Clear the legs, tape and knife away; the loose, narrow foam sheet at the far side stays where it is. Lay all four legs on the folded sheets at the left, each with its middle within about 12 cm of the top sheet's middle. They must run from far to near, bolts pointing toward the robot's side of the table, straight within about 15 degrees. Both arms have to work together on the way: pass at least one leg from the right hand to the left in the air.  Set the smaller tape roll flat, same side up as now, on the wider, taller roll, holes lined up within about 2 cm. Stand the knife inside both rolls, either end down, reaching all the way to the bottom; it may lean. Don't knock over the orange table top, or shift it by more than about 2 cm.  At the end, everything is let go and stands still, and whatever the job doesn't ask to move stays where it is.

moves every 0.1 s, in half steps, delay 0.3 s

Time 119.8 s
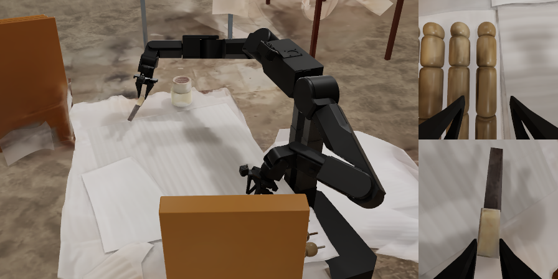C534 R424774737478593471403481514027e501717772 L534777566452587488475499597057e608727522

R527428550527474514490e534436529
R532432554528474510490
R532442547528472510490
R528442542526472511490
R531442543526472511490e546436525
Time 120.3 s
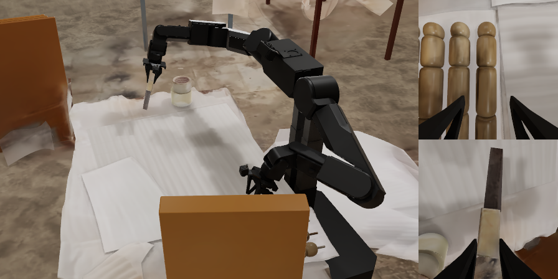C534 R433761751477597490404475485027e509705779 L534777566452587488475499597057e608727522

R533446544528472512490e550432522
R536450547530472511490
R540460544527472508490
R536464541527472508490
R537468545527474508490
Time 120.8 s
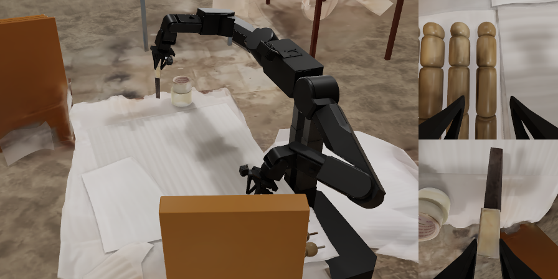C534 R441749763470595507413476457027e519693785 L534777566452587488475499597057e608727522

R535472544527474508490
R539480550530476504490
R543488552529478502490
R540488548528476504490
R539488552528478504490
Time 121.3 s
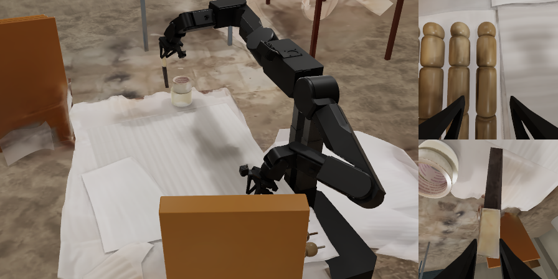C534 R447740773458588520429482432027e532682788 L534777566452587488475499597057e608727522

R530496536519488500490
R527500533517490500490
R520500528518484502490
R530500540519488500490
R521500531511496500490
